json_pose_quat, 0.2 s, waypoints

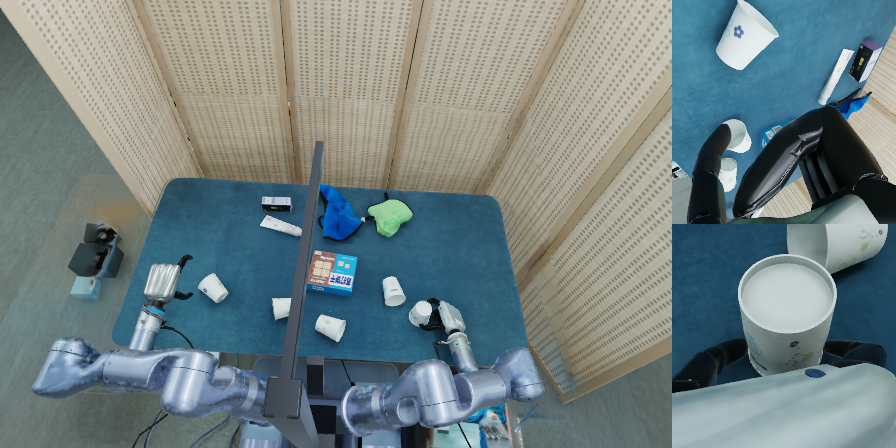R 336 -318 22, 17 75 -64, 97 -23 0, 61, tips 1 91 123, -7 140 145, -19 81 100, -37 87 95, -48 85 69. L 327 416 221, 51 -40 -76, 85 7 52, 95, tips 3 75 136, 11 156 145, 23 81 93, 34 84 74, 48 88 61. Camera -136 -42 1262, 55 3 -83, 7 -100 1
{"right": {"position": [0.336, -0.318, 0.022], "rotation": [0.263, -0.710, -0.564, -0.330], "gripper": 0.061, "thumb": [0.001, 0.091, 0.123], "index": [-0.007, 0.140, 0.145], "middle": [-0.019, 0.081, 0.100], "ring": [-0.037, 0.087, 0.095], "little": [-0.048, 0.085, 0.069]}, "left": {"position": [0.327, 0.416, 0.221], "rotation": [0.341, 0.679, 0.648, 0.047], "gripper": 0.095, "thumb": [0.003, 0.075, 0.136], "index": [0.011, 0.156, 0.145], "middle": [0.023, 0.081, 0.093], "ring": [0.034, 0.084, 0.074], "little": [0.048, 0.088, 0.061]}}

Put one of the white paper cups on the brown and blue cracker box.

{"right": {"position": [0.347, -0.296, 0.088], "rotation": [0.261, -0.710, -0.564, -0.331], "gripper": 0.058}}
